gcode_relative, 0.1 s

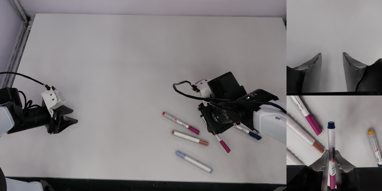R 245 -168 64, 28 18 -94, 54 -84 0, 9. L 274 284 58, 45 -77 -45, -86 -51 2, 33. Camera -21 40 780, 46 1 -89, 3 -100 0

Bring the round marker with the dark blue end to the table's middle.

T1 G91 G1 X4.4 Y14.5 Z0.2 A0.1 B-0.2 C2.8 S0.0
T2 G91 G1 X0.0 Y0.0 Z0.0 A0.0 B0.0 C0.0 S32.0
